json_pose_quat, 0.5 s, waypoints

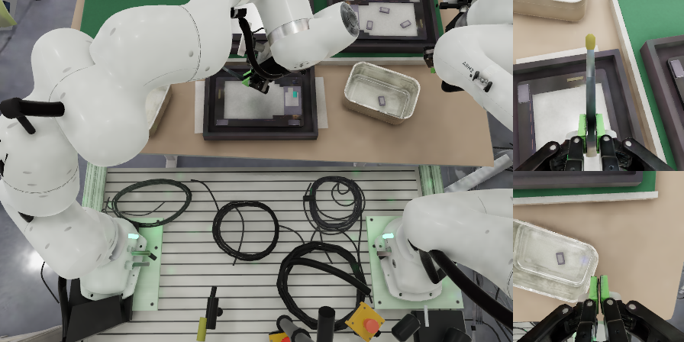R 381 -425 160, 17 0 -99, 0 -100 0, 1. L 396 30 81, 10 59 -80, 99 -17 0, 8. Camera -144 10 973, 31 0 -95, 0 -100 0
{"right": {"position": [0.381, -0.425, 0.160], "rotation": [0.000, 0.996, 0.001, 0.086], "gripper": 0.001}, "left": {"position": [0.396, 0.030, 0.081], "rotation": [0.202, -0.726, -0.612, -0.241], "gripper": 0.008}}

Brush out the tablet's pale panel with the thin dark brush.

{"right": {"gripper": 0.000}, "left": {"position": [0.404, -0.018, 0.076], "rotation": [0.205, -0.725, -0.612, -0.240], "gripper": 0.000}}
